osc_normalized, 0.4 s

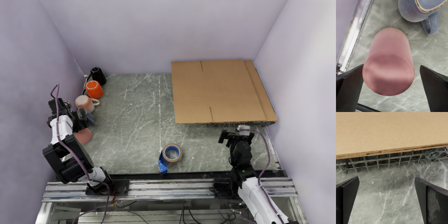R 263 -308 113, 98 -14 -14, -13 -99 5, 92. L 264 486 97, 41 24 -88, 50 -86 1, 91. Camera -178 9 956, 55 2 -83, 3 -100 0

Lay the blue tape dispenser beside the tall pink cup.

[0.000, 0.000, 0.000, 0.000, 0.000, 0.000, -1.00, -0.045, -0.282, 0.272, 0.047, 0.000, 0.015, -0.99]
